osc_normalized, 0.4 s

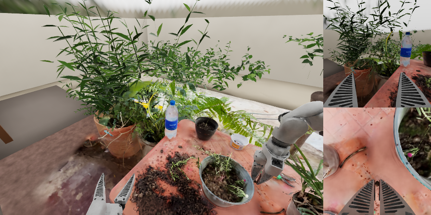R 390 -431 48, -8 5 -100, 55 84 0, 11. L 357 209 137, 99 0 -14, 0 -100 0, 119. Base. Camera 49 24 685, 84 0 -54, 0 -100 0

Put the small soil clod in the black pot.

[0.016, 0.000, 0.017, -0.002, 0.003, -0.007, 0.86, 0.000, 0.000, 0.000, 0.000, 0.000, 0.000, -0.98, 0.000, 0.000, 0.000]
